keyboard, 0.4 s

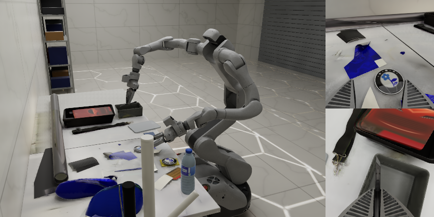R -267 715 2098, -24 95 -20, -63 0 78, 9. L -84 779 1521, -88 48 1, 1 -1 100, 89. Camera 831, 0 34 94, 100 0 0

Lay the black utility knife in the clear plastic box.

R> a3 f2 w19 e2 x3 L> a14 f4 w12 x1
